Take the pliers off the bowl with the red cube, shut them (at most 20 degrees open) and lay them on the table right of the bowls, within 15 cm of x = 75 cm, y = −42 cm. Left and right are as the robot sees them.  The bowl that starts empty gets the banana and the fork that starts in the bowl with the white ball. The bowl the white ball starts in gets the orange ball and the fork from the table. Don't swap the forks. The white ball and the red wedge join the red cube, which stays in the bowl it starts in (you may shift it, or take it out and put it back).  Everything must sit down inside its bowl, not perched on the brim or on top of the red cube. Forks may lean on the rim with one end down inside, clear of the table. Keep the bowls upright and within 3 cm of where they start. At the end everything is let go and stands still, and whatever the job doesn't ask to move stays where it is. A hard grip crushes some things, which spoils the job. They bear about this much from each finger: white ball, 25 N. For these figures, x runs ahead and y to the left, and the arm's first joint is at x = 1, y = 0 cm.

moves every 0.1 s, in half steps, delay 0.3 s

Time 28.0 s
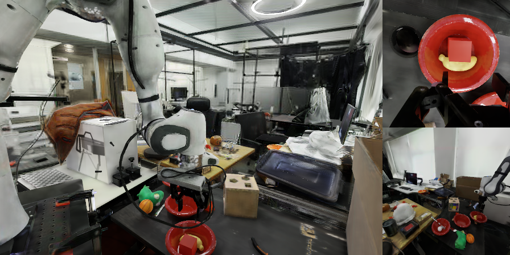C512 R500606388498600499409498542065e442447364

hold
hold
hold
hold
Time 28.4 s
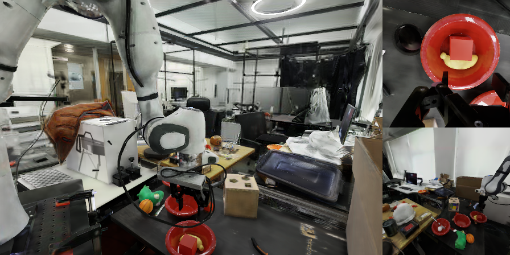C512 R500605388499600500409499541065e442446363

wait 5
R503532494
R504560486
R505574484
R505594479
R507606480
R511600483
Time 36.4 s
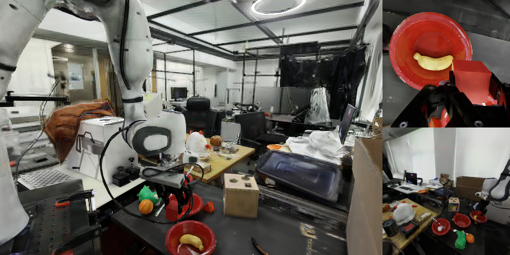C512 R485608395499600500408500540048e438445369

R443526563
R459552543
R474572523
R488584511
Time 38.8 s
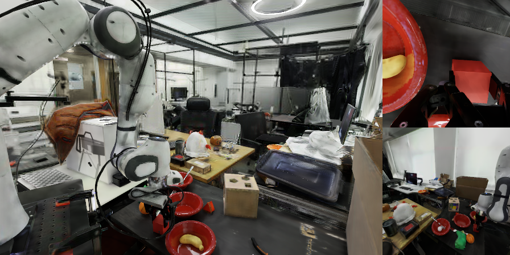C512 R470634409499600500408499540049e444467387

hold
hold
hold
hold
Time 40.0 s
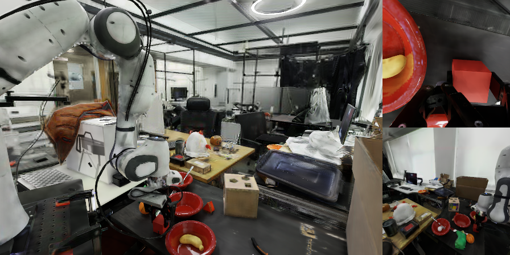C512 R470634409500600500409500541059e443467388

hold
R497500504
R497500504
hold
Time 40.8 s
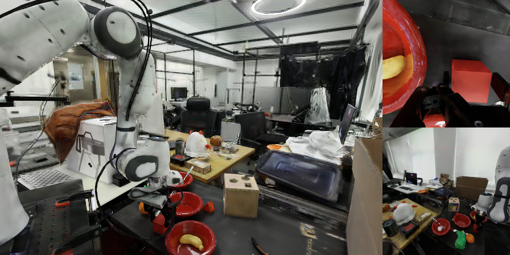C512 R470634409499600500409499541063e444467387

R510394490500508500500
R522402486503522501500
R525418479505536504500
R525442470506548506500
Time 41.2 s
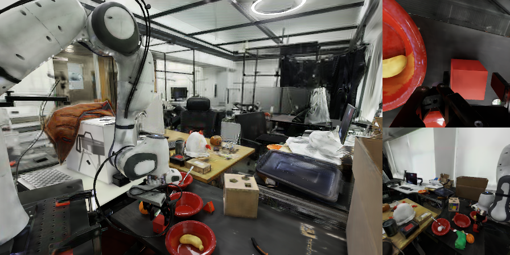C512 R470631409500600501409500541063e443464386

R525462466507554508500
R525472466507556508477
R524476469507556508477
R525476470507558508481
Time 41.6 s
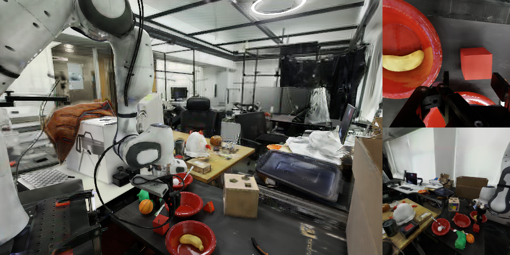C512 R477620406500600505418498557063e443455377

R526476472507558508490
R529476473508558507500
R531476474508556507500
R532476476508556507500
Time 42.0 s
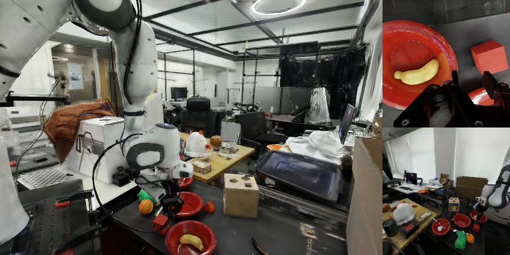C512 R481619402500600508434494574041e446454370

R535476476507558505500
R536478478507558505500
R537478480507558505500
R537478480510558506500
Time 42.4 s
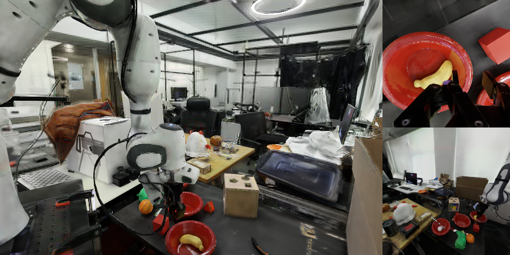C512 R487617397500599513456489589040e448454363

R539478479510558506500
R538480477509558504500
R539480476509558504500
R538480477509558504500
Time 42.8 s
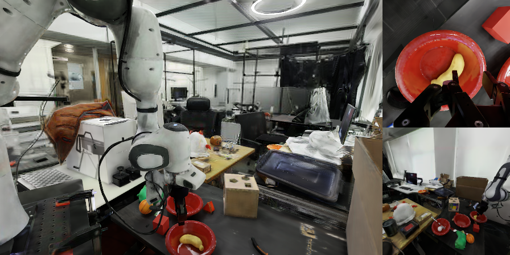C512 R492615393503599516481484597040e450453358

R539480479509556504500
R527484487506542503500
R526486488505538502500
R520488491505536502500
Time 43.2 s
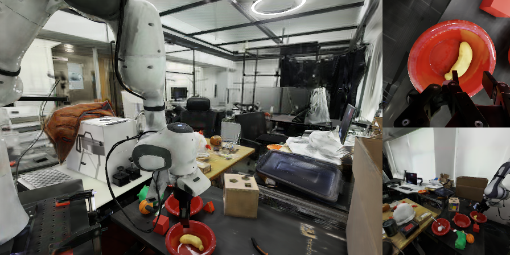C512 R498614388505598520508480598040e451453352

R521488493505536502500
R518490495505530502500
R515490494505528502500
R514492492505528502500
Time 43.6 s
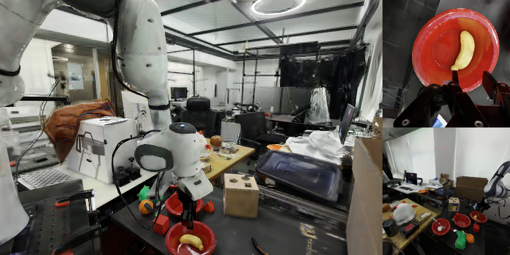C512 R502612386508597521525477594040e451453349

R513494491505530502500
R515494490504530503500
R512496493503526501500
R508498498503518501500
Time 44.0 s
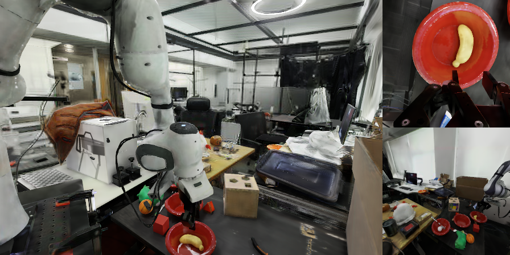C512 R504611384510597523536475590040e451453347

R504498503503514501500
R502500504500510500500
R500500504500508500500
R500502504500508500500
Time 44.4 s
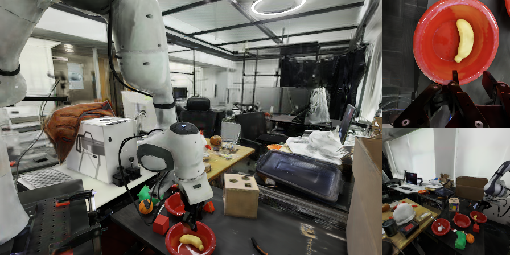C512 R506611382511597523544474586040e451453346

R501502506
R500502504
R500502504
hold
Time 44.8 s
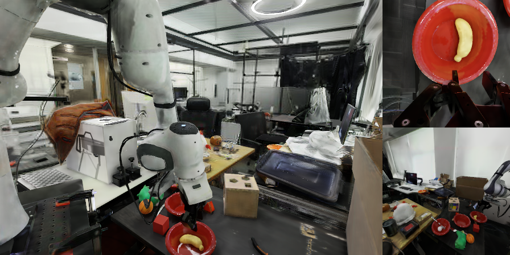C512 R506610382512597523546474585040e451453345

hold
hold
R503502496
R502502495
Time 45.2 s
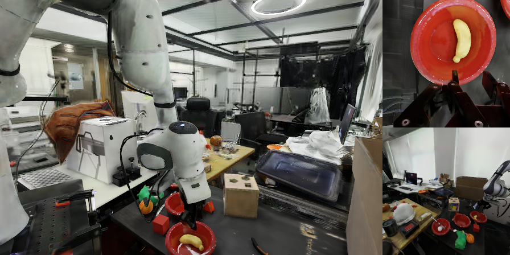C512 R506610383512597523547474584040e451453346

R502502495
hold
hold
hold
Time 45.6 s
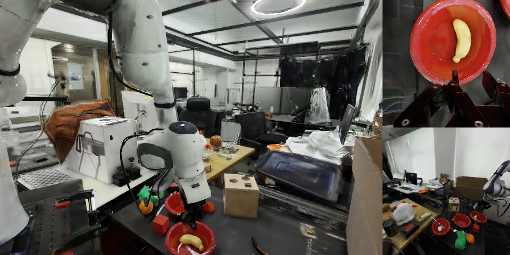C512 R506611383512597523548474584040e451453346

hold
R496526518
R493550533
R491564541
R490582544
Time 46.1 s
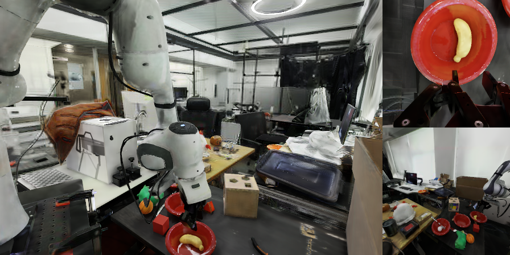C512 R506611383512597523548474584040e452454347

R492592541
R496586534
R505586529
R510586527
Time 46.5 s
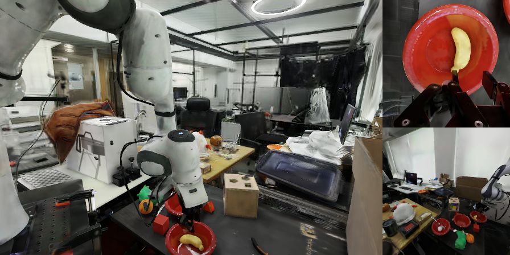C512 R504619388512597523547475585040e455460350

R509578520
R505572513
R502548508
R505528504
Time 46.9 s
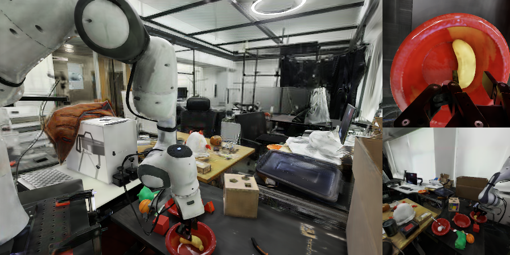C512 R502631392511597522547475585040e460471353

R507510505
R509500504
R506496503
R504496503
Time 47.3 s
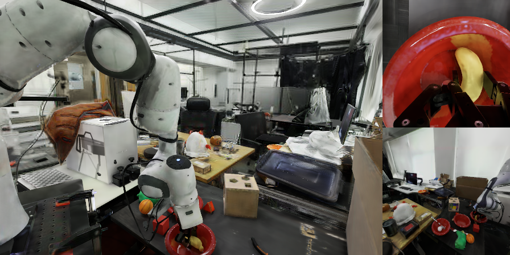C512 R502639393512597522548475584040e463479354

R501496502502498499460
R500498500500500500460
R499498498501500502463
R498498496501500502471
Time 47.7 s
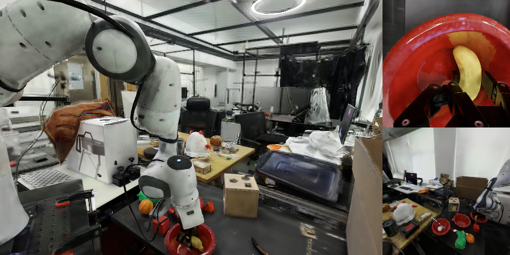C512 R503639394512597522547475585037e463480354

R498498496501500502472
R496498497501500502472
R496498497501500502472
R496498500
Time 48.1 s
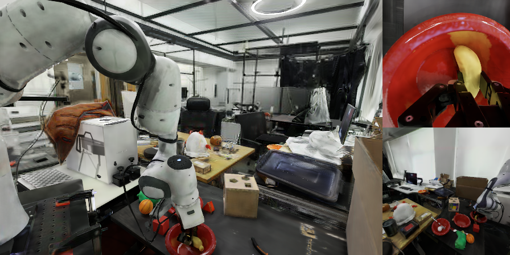C512 R503639394512597522547474585027e463480354

R494498501
R495498503
R495498503
R489474497
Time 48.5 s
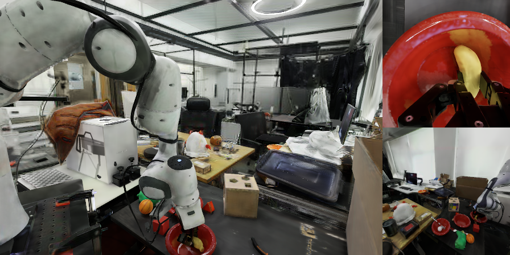C512 R503639393513597522547474584027e463479353

R485448492
R488416495501496502490
R494388501500492500490
R499374535501480502490
R498370567501472502490
R494402560498476501490
R492436541497484499490
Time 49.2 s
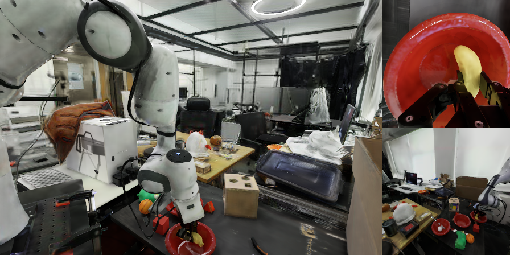C512 R503631393512597523545474585027e461472353

R490468515496492500490
R494490497
R498496492
R502496495
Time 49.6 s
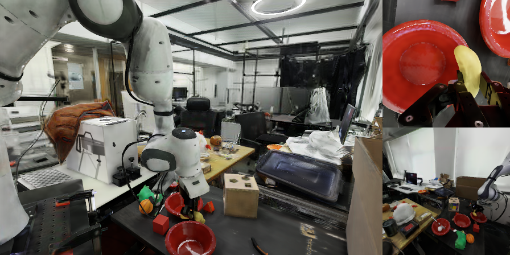C512 R503617402509596526536473589027e455461356

R503492501
R503492505
R501492506
R502494504
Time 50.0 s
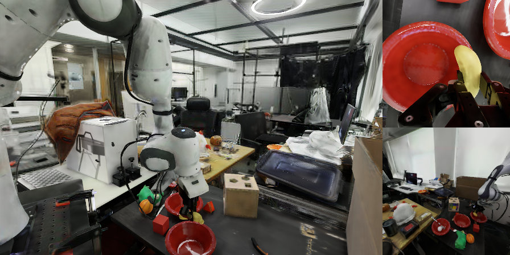C512 R502618400508597524536474590027e454460357

hold
hold
R498502496
hold
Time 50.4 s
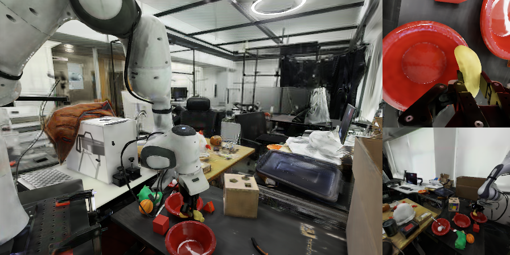C512 R503616401509597524535474590027e453459358

hold
hold
hold
hold
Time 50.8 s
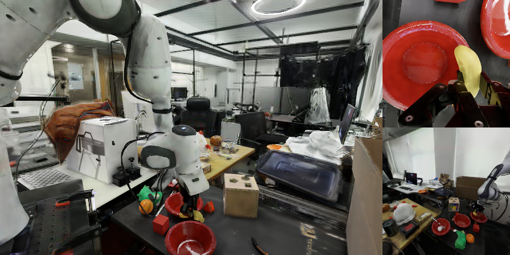C512 R503616401508597524536475590027e453459358

hold
R497496531502488499490
R492490561502478499490
R491486580502470499490
R492484598501464497490
R494486601501460497490
R496492584499464498490
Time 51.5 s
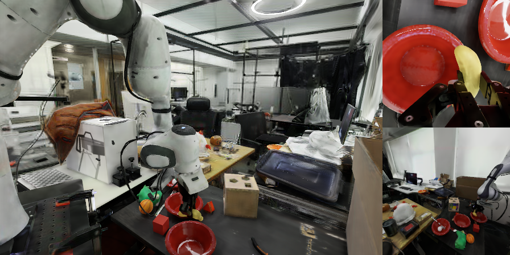C512 R501616404507597525532475591027e453458359

R496500580499462498490
R497508579498460496490
R498512572498464496490
R497526574498462496490
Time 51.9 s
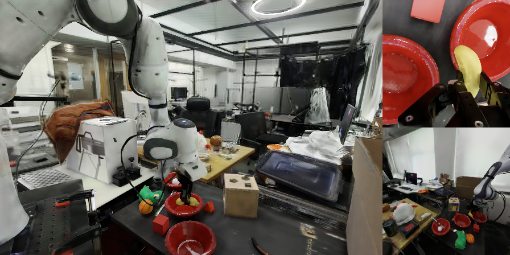C512 R498613419503596527517473595027e450458366

R496540580499460498490
R501548568499464498490
R503564569499464498490
R503576569499462498490
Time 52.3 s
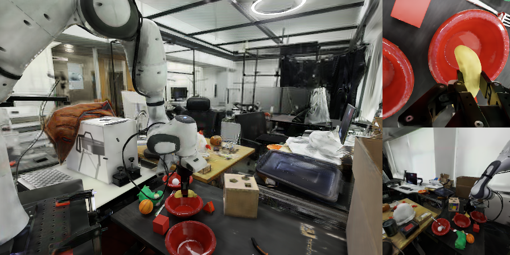C512 R494612431499596527500473596027e448458372

R507576562498464496490
R511582544498474496490
R516584525498484496490
R517578511499490498490
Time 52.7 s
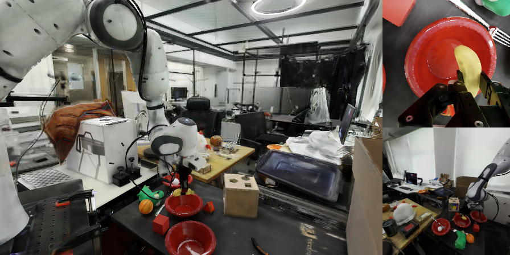C512 R491618442493596526483473595027e449465377

R517572502501492497490
R518564499500494496490
R516554500500494496490
R516548500502494495490
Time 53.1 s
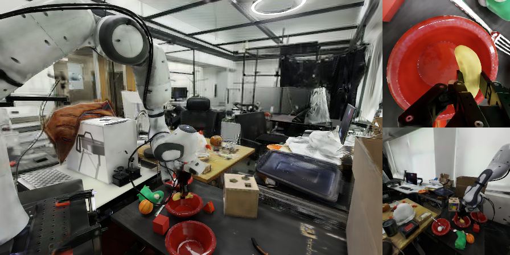C512 R491626445492596525479474594027e451471380

R516544500502494495490
R514542501502496495490
R516542500502496495490
R516542500502496492490
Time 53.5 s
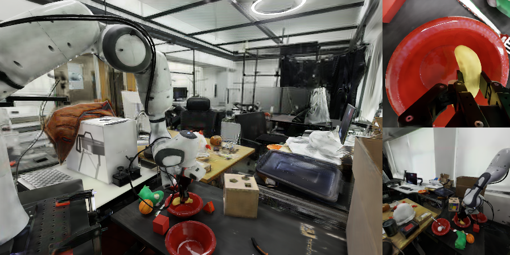C512 R490631444490597524478474594027e452476381

R516536500502496492490
R517532502502496492490
R517526502502496492490
R520522503503496494490
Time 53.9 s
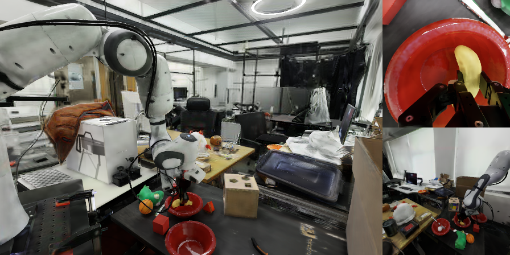C512 R490633444490597524478474594027e452478381

R520522503502496495490
R517522502502496495490e506524503
R514520501502498495490
R510516501
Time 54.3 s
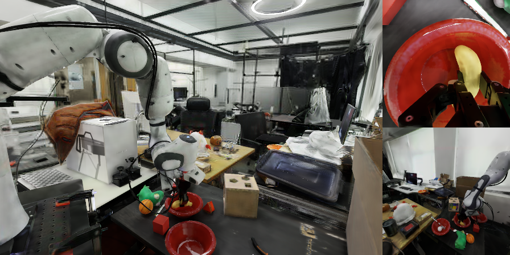C512 R490634444491597524478474594027e453479381

R505510502
R503502501
hold
R500494500
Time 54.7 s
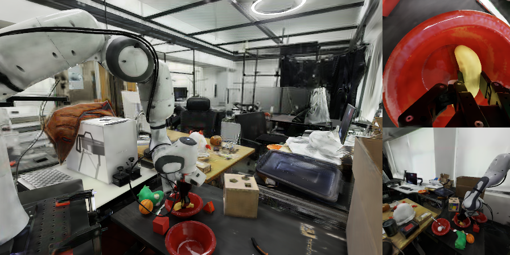C512 R492637444492597525476474594027e453481382

R497494499
R497496499
R497496499
R497496499
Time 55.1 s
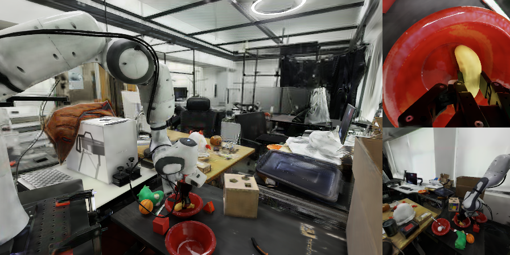C512 R492637444493597525476474593027e454482382

R497496499
R497496499
R497496499
R496496497500500500514
R496496497500500500508
R496496497500500500508
R496496497
R496496497
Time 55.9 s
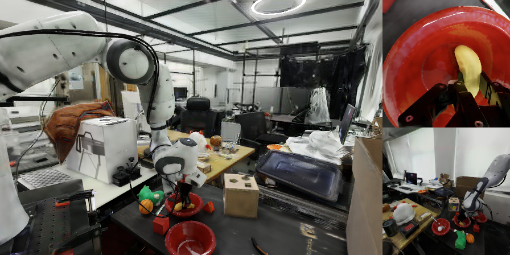C512 R492637444493597525476474593031e454482382

R496496497
R496498497
hold
hold
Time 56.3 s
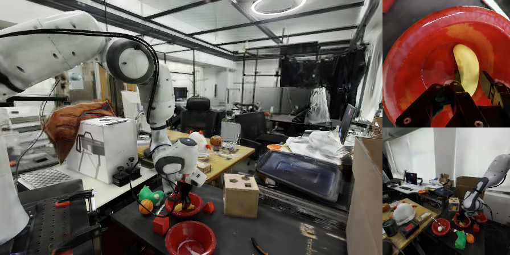C512 R492637444493597525475474593035e453482382

hold
R495472487
R491444471
R500410491501494497500
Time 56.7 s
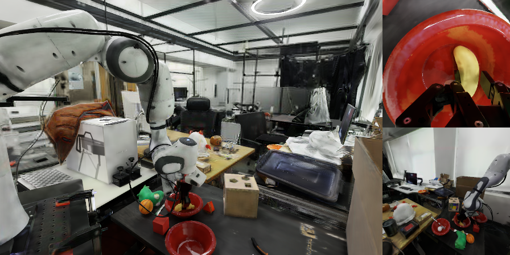C512 R492637444493597525476474593035e453481381

R509384513499490494500
R508392548499482489500
R497412570498476488500
R487436580495472487500
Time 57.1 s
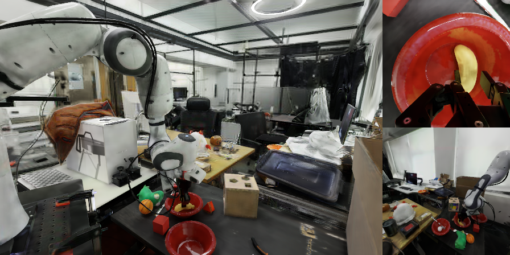C512 R492631442495597525474475593035e452476381

R488464561494476489500
R493474558493476488491
R502474563492476486491
R511468574493476483494
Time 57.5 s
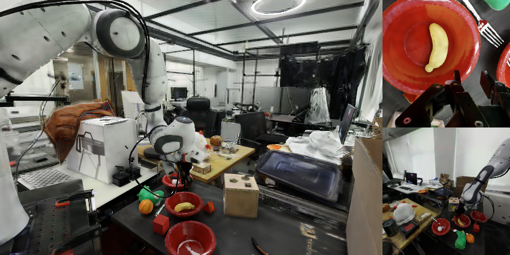C512 R493616453500596527463475590035e446466384

R511472567495480487500
R508470573495480487500
R509470575492478486500
R510468581491476484500
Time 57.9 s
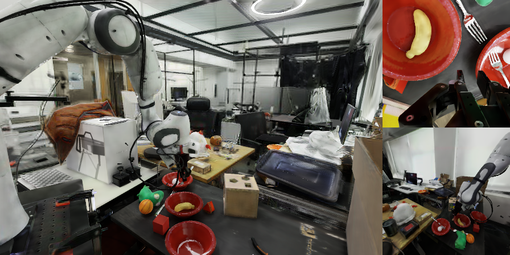C512 R491611463504597526451479585026e440464389

R510476568493482488500
R507474571493482488500
R508474573492480486500
R509474575491478484500
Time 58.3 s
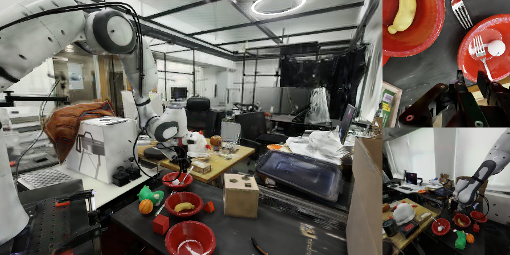C512 R491605474509596527440484578026e435464394

R509478566492482486500
R507486560493484488500
R506492549493486488500
R509498541493488490500
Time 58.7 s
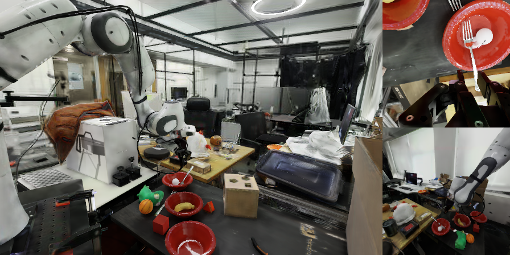C512 R491599485513595527431489571026e431464398

R508502536493490490500
R510506531493492492500
R510510527493494492500
R509512525493494495500
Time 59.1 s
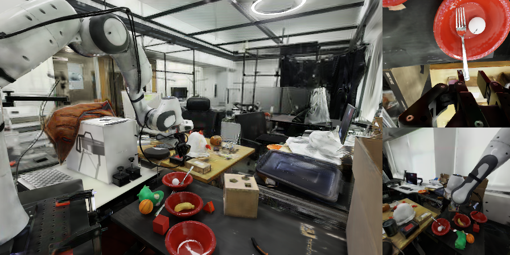C512 R490595492517594529425493566026e428464401

R511514524493494495500
R509514525493494495500
R511514524494494494500
R511518517493496495500
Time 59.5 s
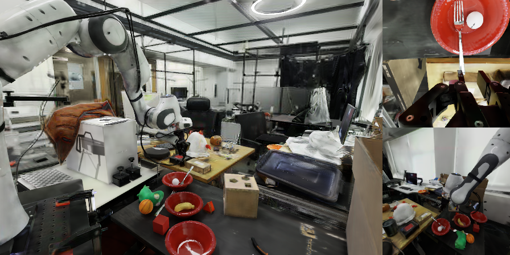C512 R489593495518594529422496563026e426464402

R511520512494498497500
R512522509494500497500
R514522508495500498500
R514522508495500498500
